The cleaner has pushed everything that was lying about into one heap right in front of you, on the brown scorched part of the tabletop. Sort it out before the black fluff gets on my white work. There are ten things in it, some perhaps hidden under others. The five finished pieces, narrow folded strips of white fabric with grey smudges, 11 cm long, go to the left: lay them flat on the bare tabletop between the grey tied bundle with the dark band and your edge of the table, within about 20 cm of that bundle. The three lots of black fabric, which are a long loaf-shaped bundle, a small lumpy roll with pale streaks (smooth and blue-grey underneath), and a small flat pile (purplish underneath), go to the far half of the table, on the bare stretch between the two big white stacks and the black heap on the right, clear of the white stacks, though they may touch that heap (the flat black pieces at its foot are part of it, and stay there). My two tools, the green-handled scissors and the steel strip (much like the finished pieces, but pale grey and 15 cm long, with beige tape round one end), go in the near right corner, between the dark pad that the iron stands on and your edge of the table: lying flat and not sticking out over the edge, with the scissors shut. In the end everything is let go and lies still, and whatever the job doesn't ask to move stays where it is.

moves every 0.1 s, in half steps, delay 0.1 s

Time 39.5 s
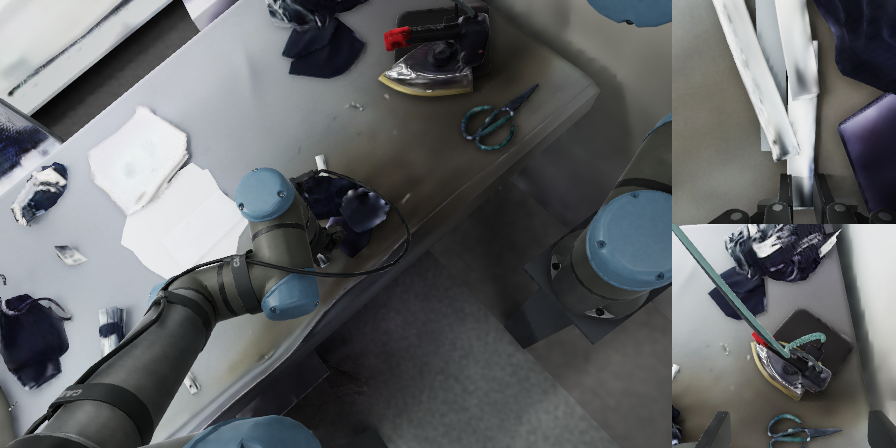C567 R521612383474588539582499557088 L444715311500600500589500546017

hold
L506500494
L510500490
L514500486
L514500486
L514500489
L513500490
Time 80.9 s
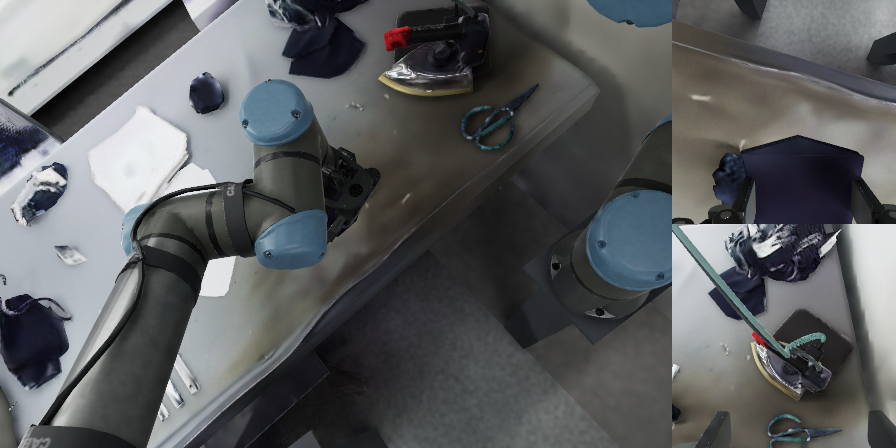C567 R521612383474588539582499557088 L459681321500600500444500417063

hold
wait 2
L494500514
L475504549500492500490
L444512600500482500490
L411524645500472500490
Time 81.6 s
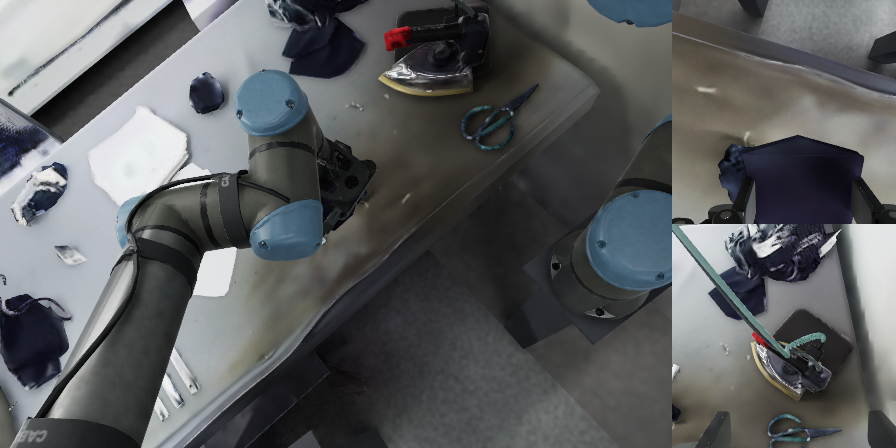C567 R521612383474588539582499557088 L455682329500600500448500415063

L381542674500466500490
L354562686500462500490
L334584683500460500490
L325600667500460500490
L327608643500462500490
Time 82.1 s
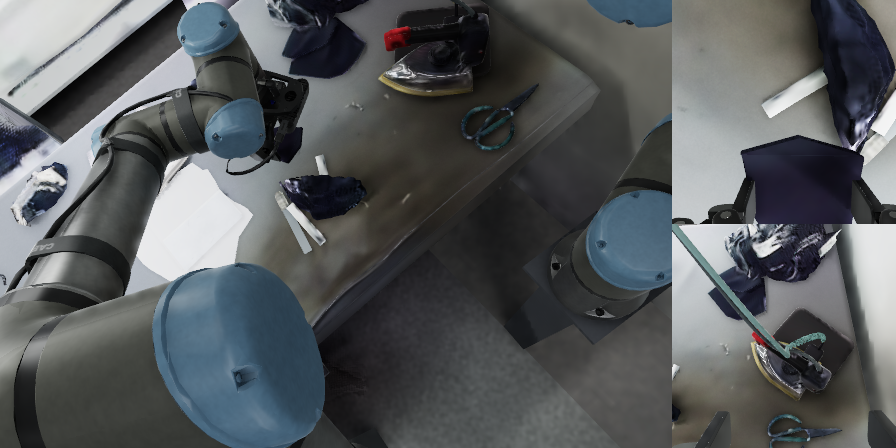C567 R521612383474588539582499557088 L422696369500600500475500403063

L343604613500466500490
L374590579500474500490
L420562546500484500490
L463530519500492500490
L490508507
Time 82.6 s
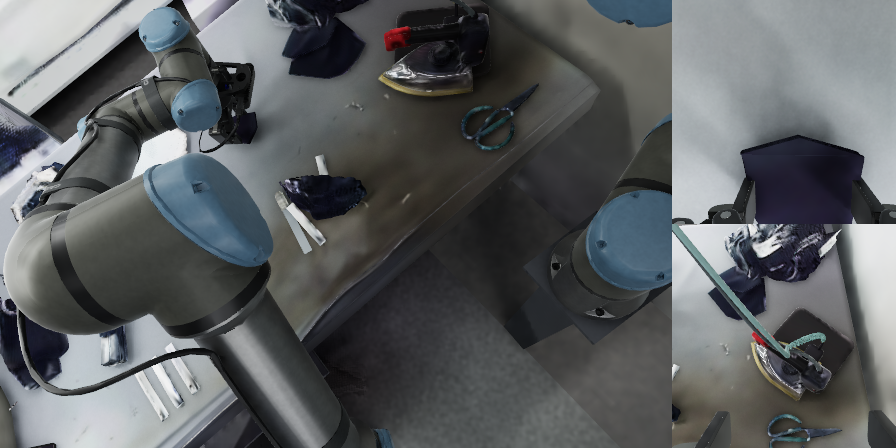C567 R521612383474588539582499557088 L397713386500600500493500400063

L497502500
hold
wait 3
L500508500
L500514500
L500514500
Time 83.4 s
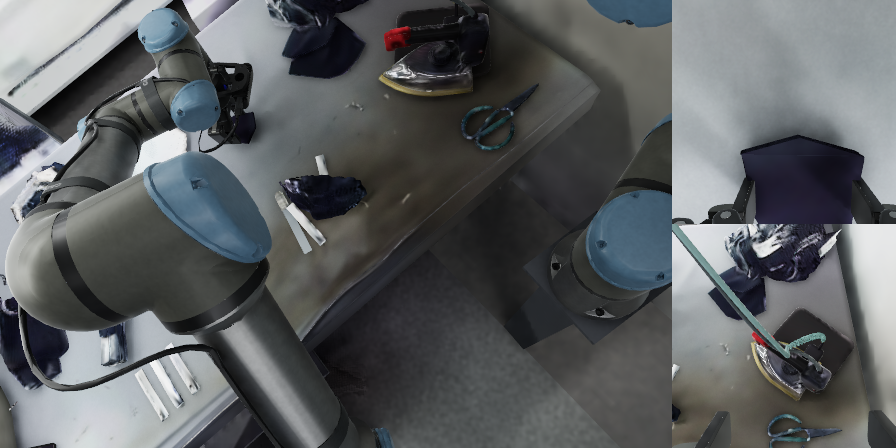C567 R521612383474588539582499557088 L397714386500600501493501400063

L501510499
L501506499500500500520
L500504500500500500520
L500502500500500500520
L500498500500500500513
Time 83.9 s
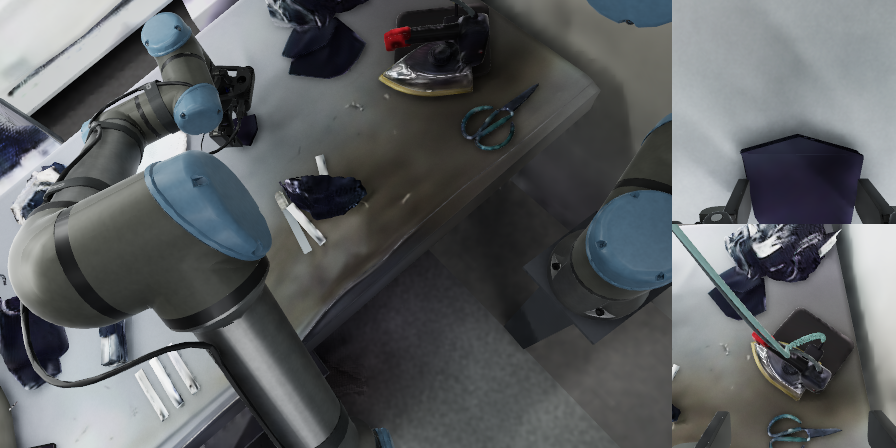C567 R521612383474588539582499557088 L397716386500600500493500400083

L500496500
L500494500
L500482500
L499470501
L500462503500500500460
L500462503500500500460
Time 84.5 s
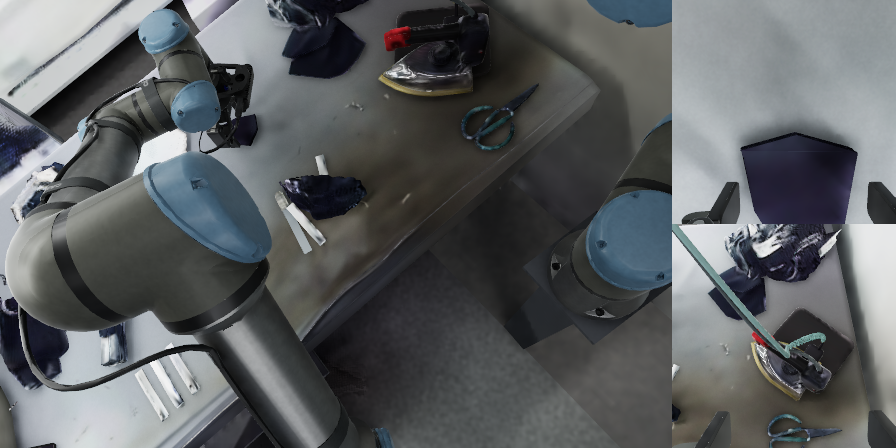C567 R521612383474588539582499557088 L397712386500600500493500400081

L500462503500500500460
L500462503501500501474
L500462503501500501491
L501474501
L501486501
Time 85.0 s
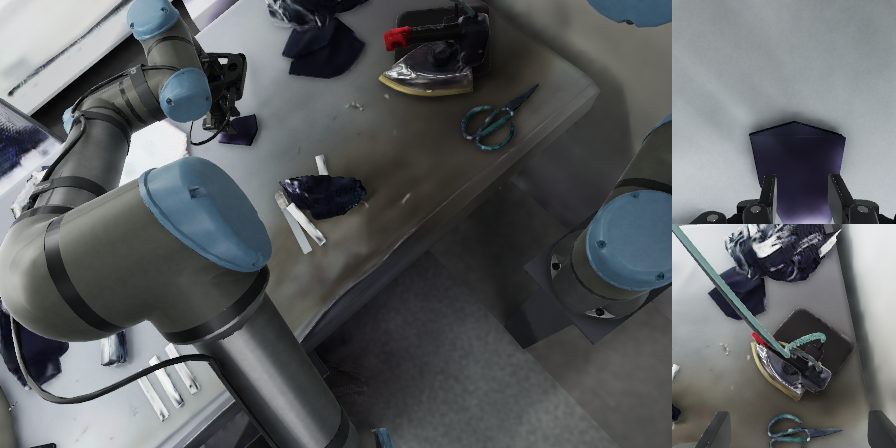C567 R521612383474588539582499557088 L397705386500600500493500400038

L501496501
L501496501
hold
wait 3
L507494493500504500500
L526482472500514500500
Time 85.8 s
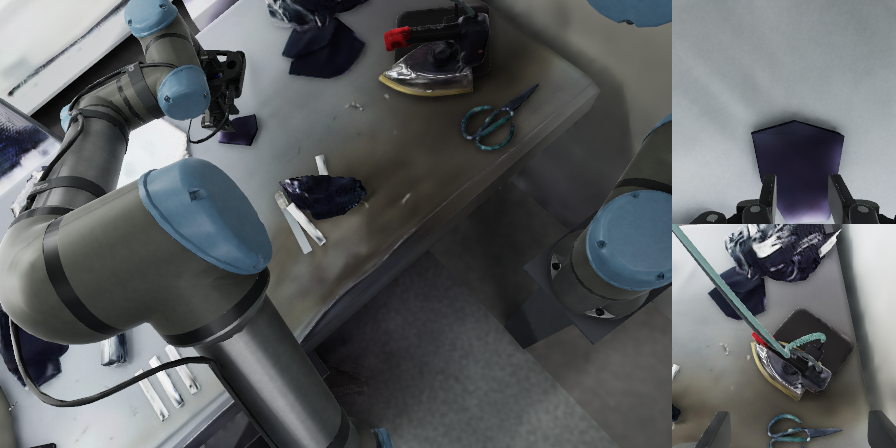C567 R521612383474588539582499557088 L397704386500600500493500400038

L554466441500530500500
L579452409499542499500
L596444381499552499500
L608448358500558500500
L612456342500562500500
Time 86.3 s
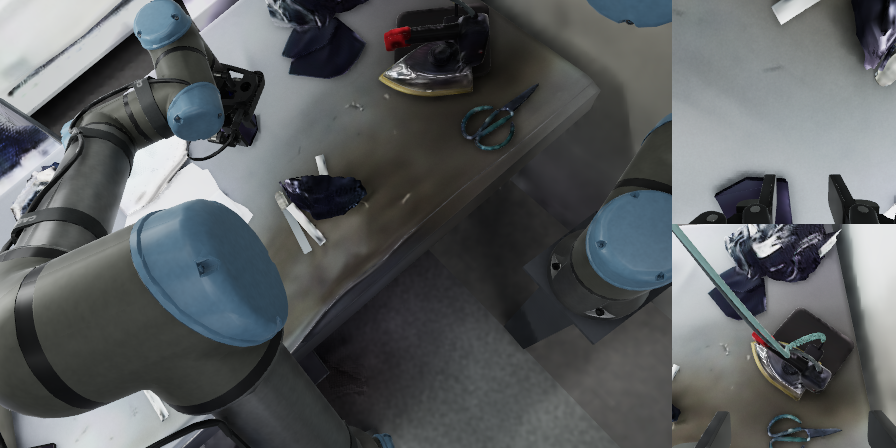C567 R521612383474588539582499557088 L415694365500600500461500408038

L607468337500562500500
L596480343500558500500
L583492358500552500500
L562500386500540500500
L539502427499524499500
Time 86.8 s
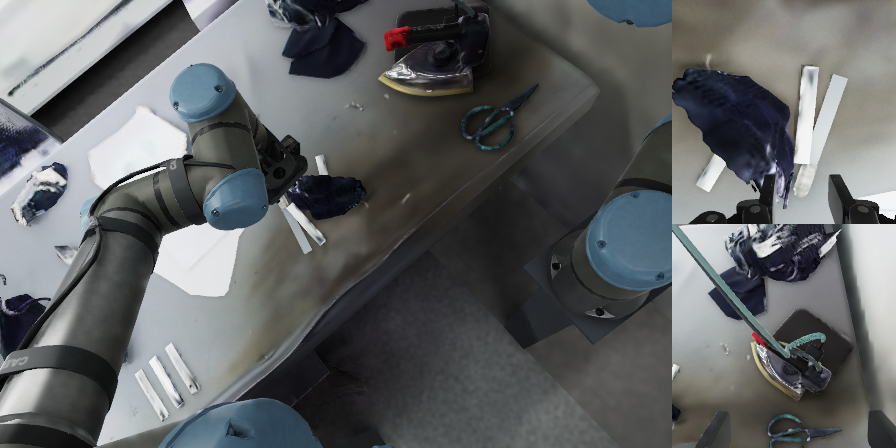C567 R521612383474588539582499557088 L435689331500600500426500433038

L516504468500510500500
L504502490
L500504497
hold
hold
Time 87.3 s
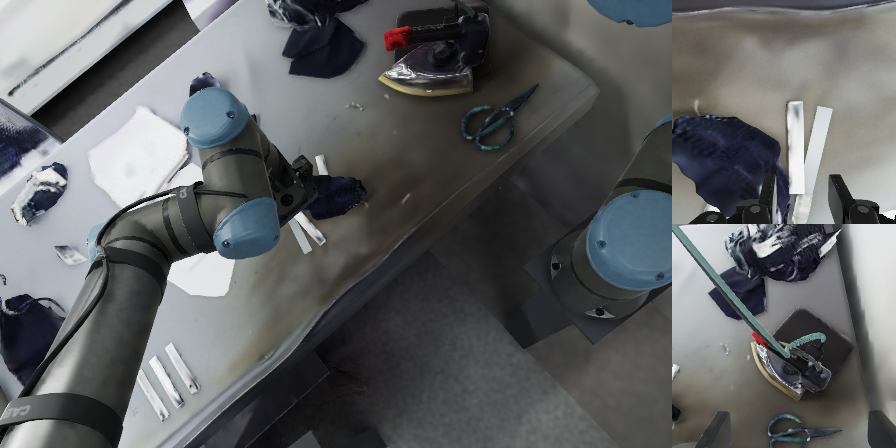C567 R521612383474588539582499557088 L438689327500600500423500436038

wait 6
L509530495
L527594479497498503500
L543646459496496504500
L542634454496496504500
L523570472
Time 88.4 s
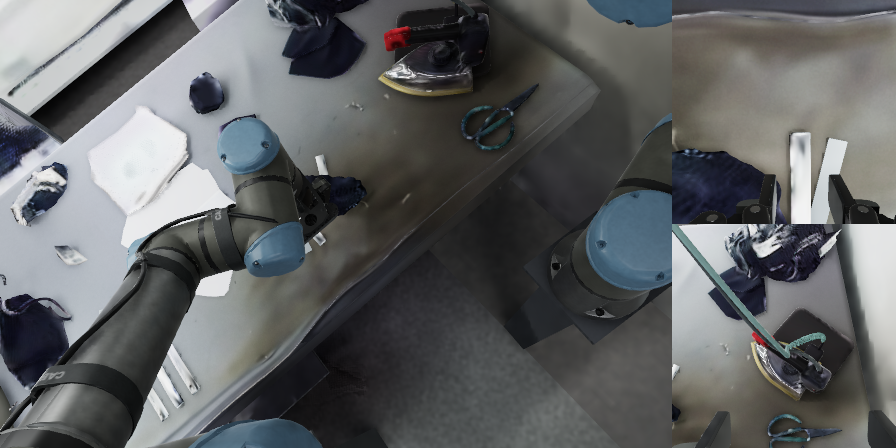C567 R521612383474588539582499557088 L443710321498600498424498435038

L509518492
hold
hold
hold
L500510500500500500489
L500522500500500500489
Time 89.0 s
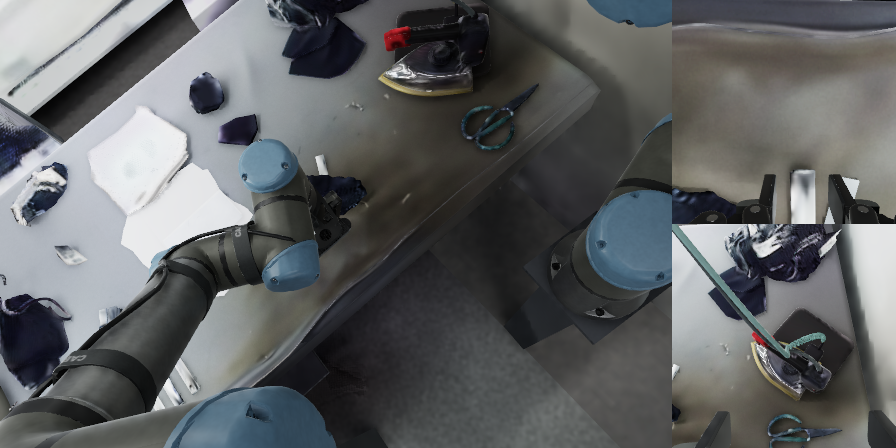C567 R521612383474588539582499557088 L444712320498600498424497435037

L500522500500500500490
L500512500500500500473
L500502500500500500473
L500502500500500500475
L500502500500500500482
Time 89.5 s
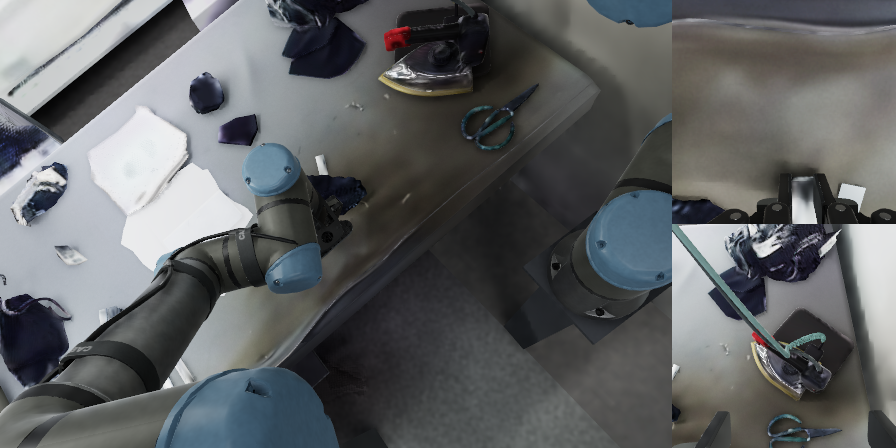C567 R521612383474588539582499557088 L444715321498600498424497435017

L500502500500500500482
L500502500500500500483
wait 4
L501488499
L501476499
L500466500
L500464503
L500474503
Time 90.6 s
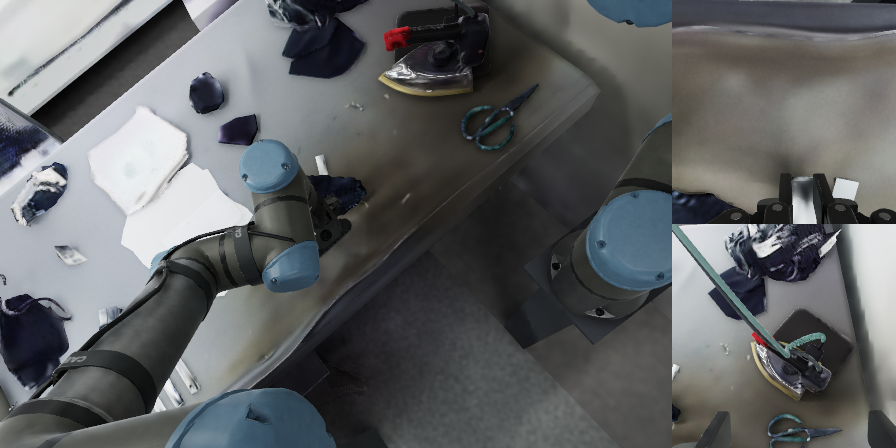C567 R521612383474588539582499557088 L444711320498600498424497435017

L500474503
L500472503
L498462504
L500462503
L500464503
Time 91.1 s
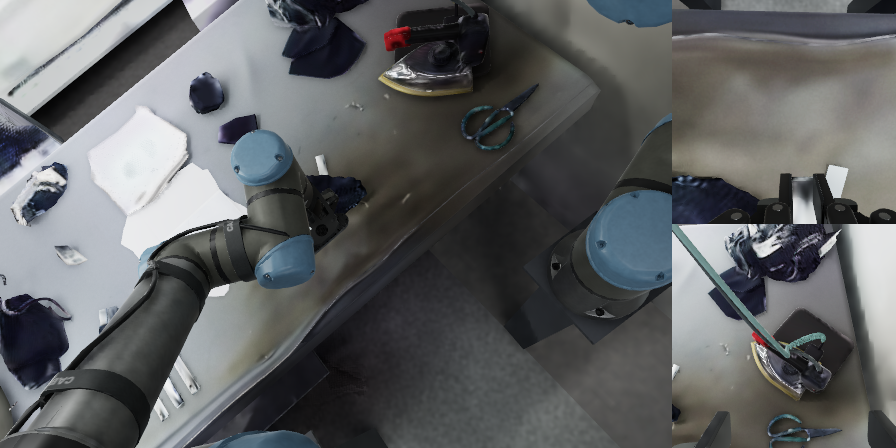C567 R521612383474588539582499557088 L444704320498600498424497435017

L499466501
L498478504
L498488504
L500498503
hold
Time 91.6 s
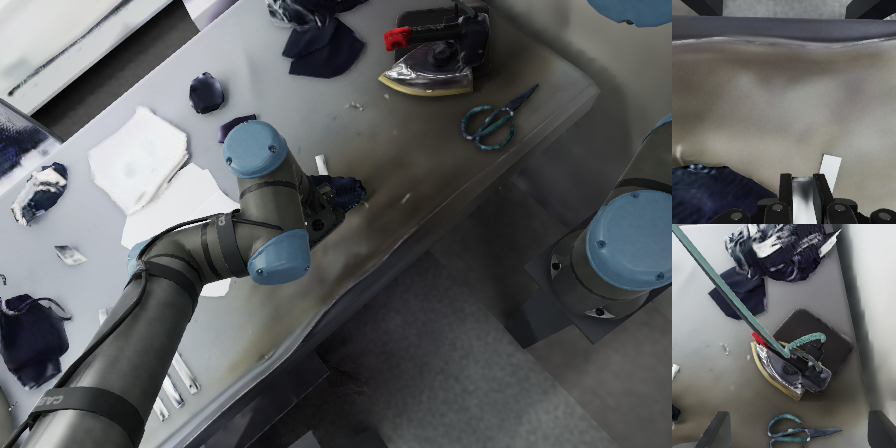C567 R521612383474588539582499557088 L444700320498600498424497435017

hold
L496498501500498500490
L483498500500490500490
L466498499500478500490
L446498496500464500490
L429498493500452500490
L414498488500442500490
L401496483500434500490
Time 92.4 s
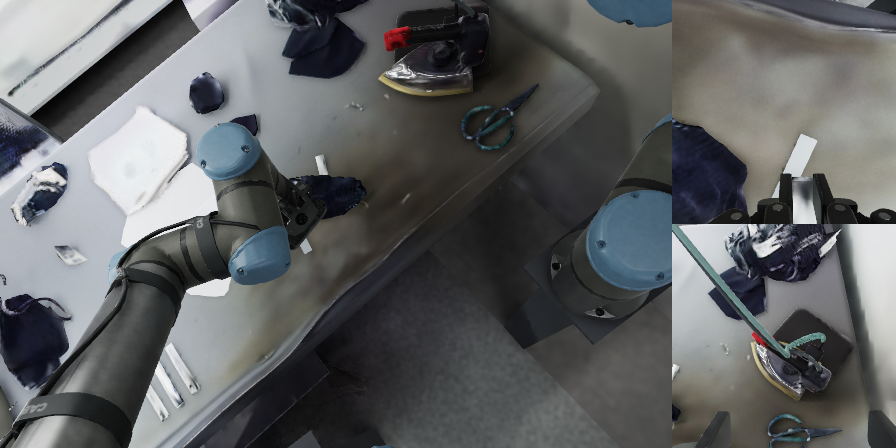C567 R521612383474588539582499557088 L432700320498600498446497416017

L392496476501424499490
L383496467503418500490
L378496459503410500490
L371496451501406501490
L368496443500400500490
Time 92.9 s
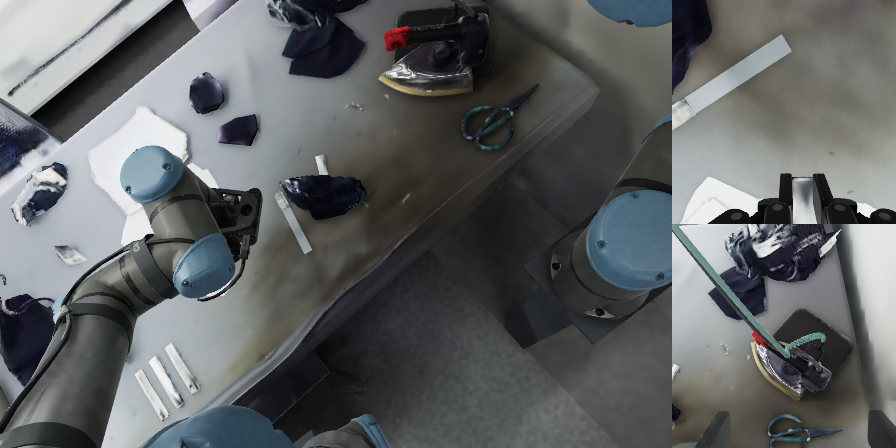C567 R521612383474588539582499557088 L405699312500600499509499400017

L372496432500400500490
L375496423500396500490
L378496415501396501490
L383498409501396501490
L394498403501398501490
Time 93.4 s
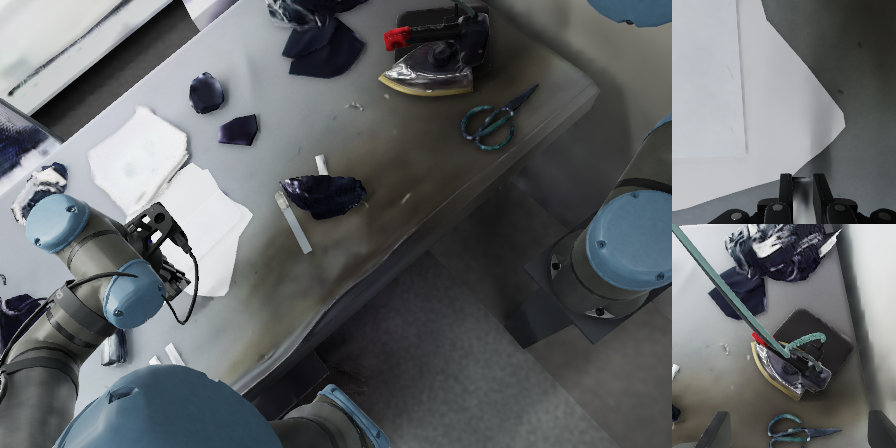C567 R521612383474588539582499557088 L376698295500600499579499438017

L402496400500398500490
L412496399500402500490
L421496399500406500490
L433498401501412501490
L443498405501418501490
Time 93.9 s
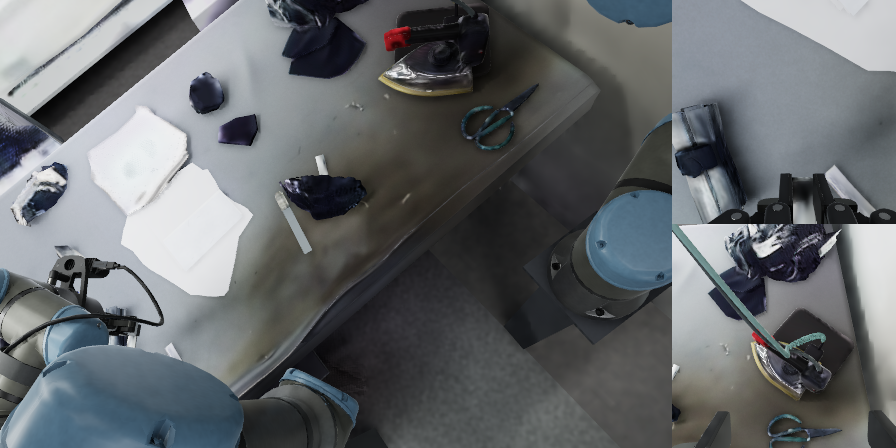C567 R521612383474588539582499557088 L356697272500600499599500511017

L453500413501426501490
L460498423500436500490
L469500433500446500490
L477498444500456500490
L484500460500466500490
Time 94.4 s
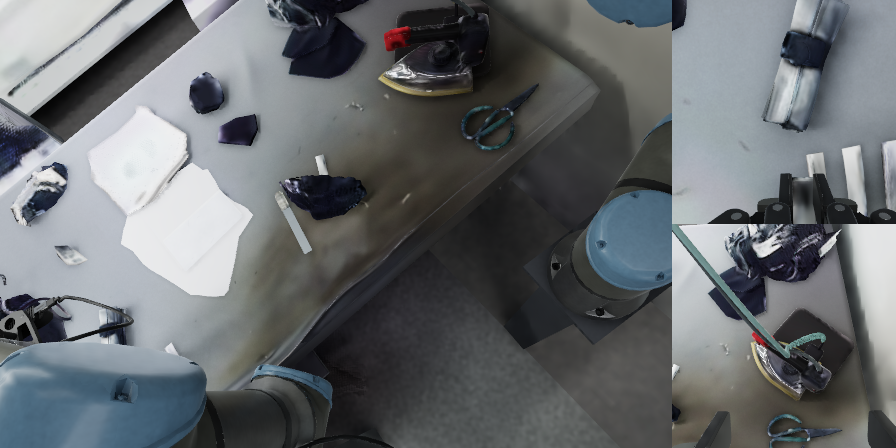C567 R521612383474588539582499557088 L347697255500600500583500556017

L491498476500480500490
L497500489500492500490
hold
hold
hold
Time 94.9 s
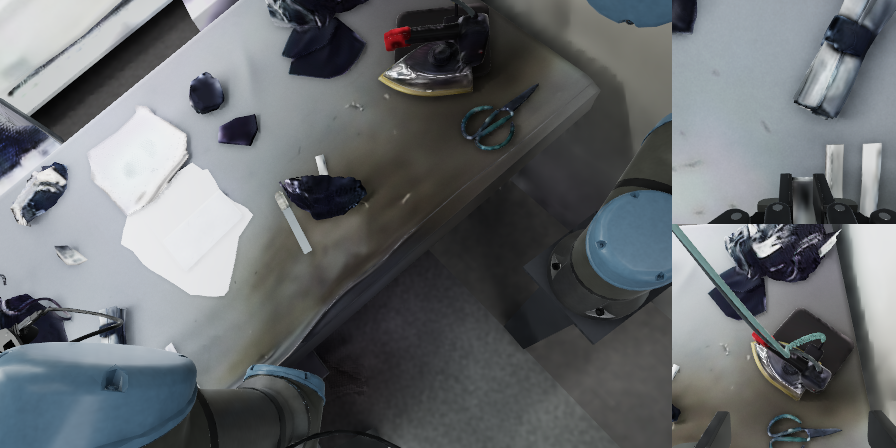C567 R521612383474588539582499557088 L346697252500600500577500563017

hold
L499520501
L497562500
L500598500
L503592500
L503548500
L503514500
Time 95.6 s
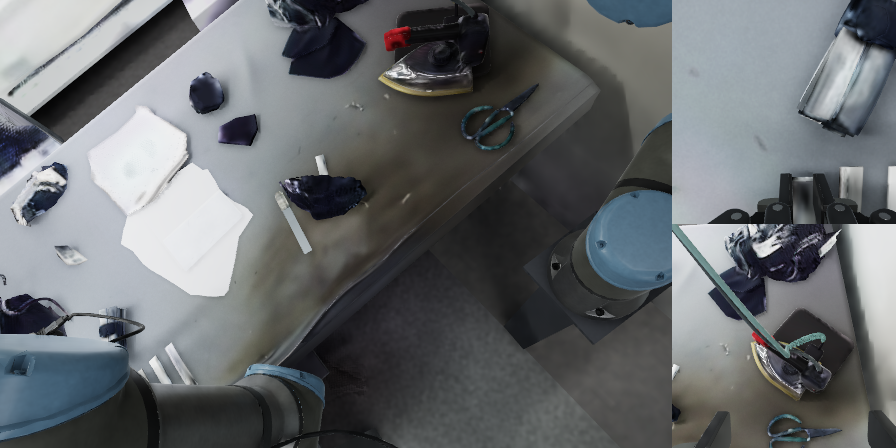C567 R521612383474588539582499557088 L346712252500600500577501563017

hold
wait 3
L500506500
L500512500
L500514500
L500510500
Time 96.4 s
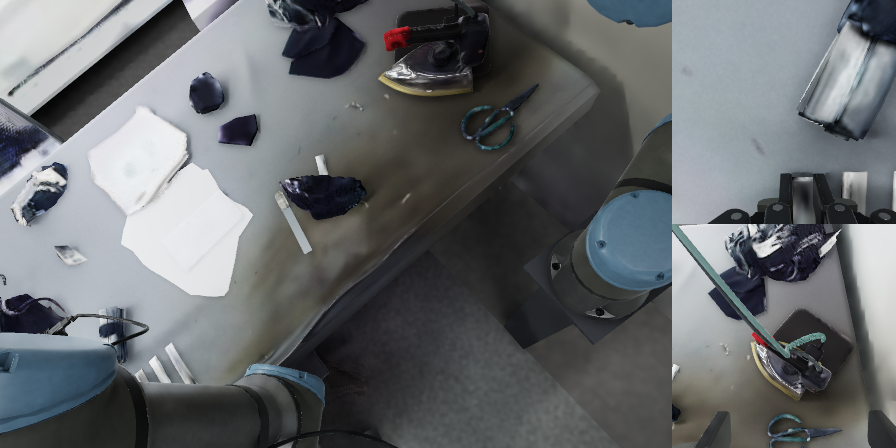C567 R521612383474588539582499557088 L346714252500600500577501563017

L500506500500500500514
L500504500500500500511
L501502501500500500511
hold
L500498500
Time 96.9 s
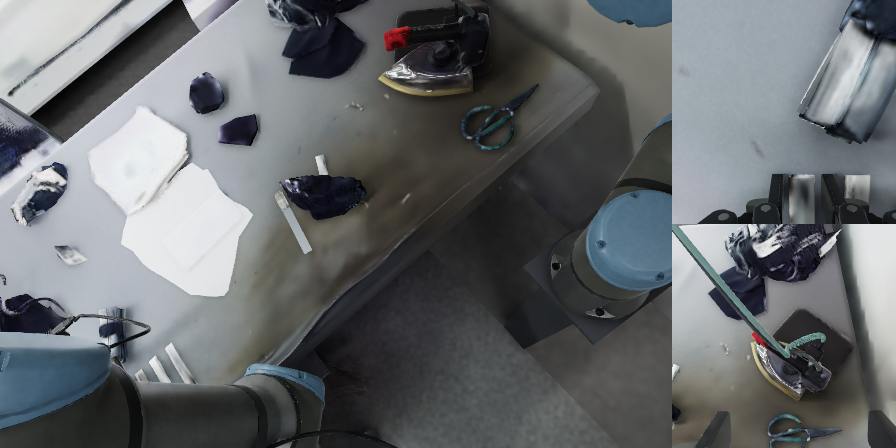C567 R521612383474588539582499557088 L346714252499600500577501563028

L500496500
L500484500
L499472501
L497464500500500500540
L497466500500500500540
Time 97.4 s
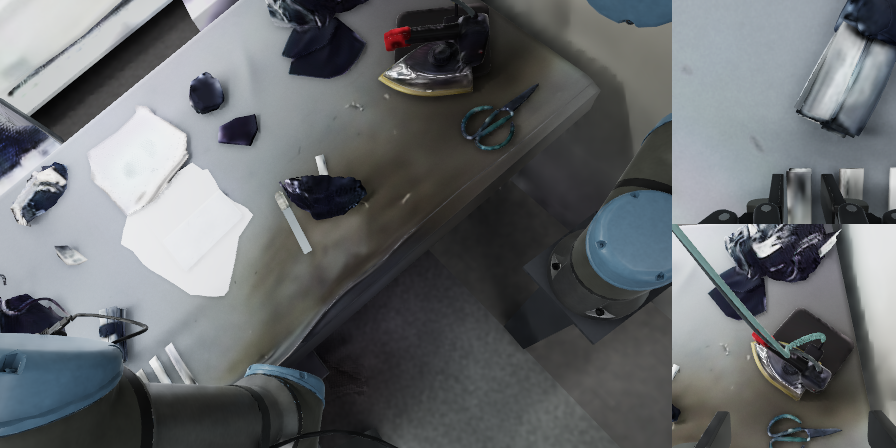C567 R521612383474588539582499557088 L346711252500600500577500563030

L497466500500500500540
L497466500500500500540
L497464500500500500530
L497476500500500503517
L497488500
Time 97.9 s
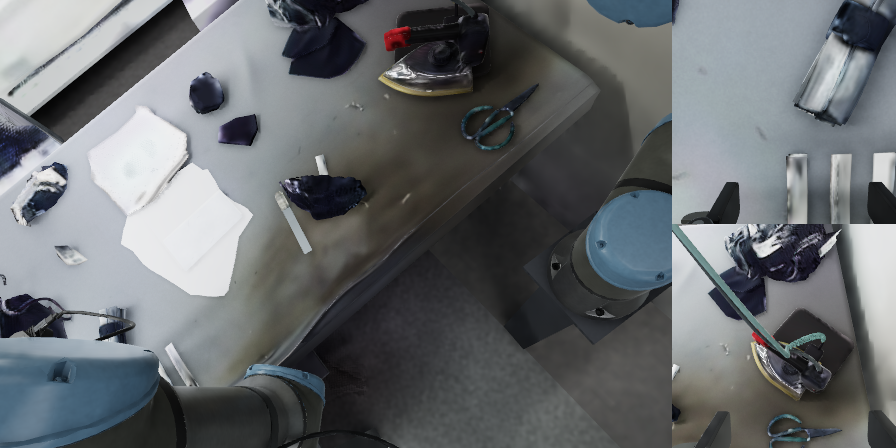C567 R521612383474588539582499557088 L346703252500600500577500563087

hold
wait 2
L503498509500504500500
L506494533500518500500
L512488565500538500500
L523482602500560500500
